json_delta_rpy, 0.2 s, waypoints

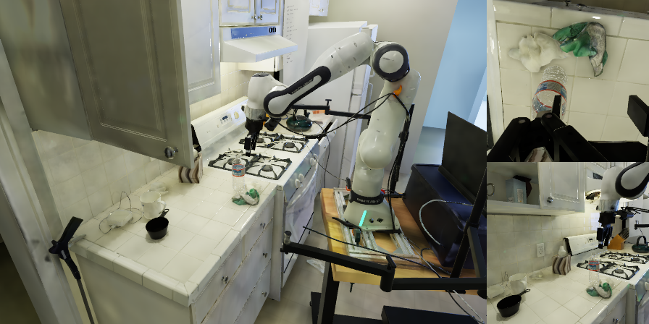R 494 -69 254, 12 -5 -99, 18 98 -3, 69. Camera 339 1113 780, 14 -89 -43, -99 -16 0

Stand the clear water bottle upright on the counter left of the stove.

{"arm": {"position": {"x": 42.8, "y": -54.0, "z": -5.7}, "rotation": {"roll": 0.7, "pitch": -4.1, "yaw": -5.4}, "grip": 0.75}}
